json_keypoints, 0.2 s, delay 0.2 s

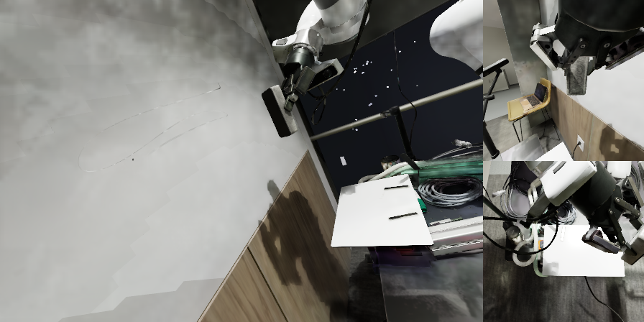R 425 99 416, 41 68 -61, 85 -52 -1, 50. Camera 238 599 437, 60 -78 -17, -76 -48 -45
{"arm": {"points": [376.0, 17.1, 489.2, 395.2, 117.2, 416.8, 454.9, 80.6, 416.0]}}

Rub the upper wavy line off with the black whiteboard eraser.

{"arm": {"points": [363.9, 21.8, 439.6, 385.8, 115.8, 366.7, 413.8, 104.1, 366.5]}}
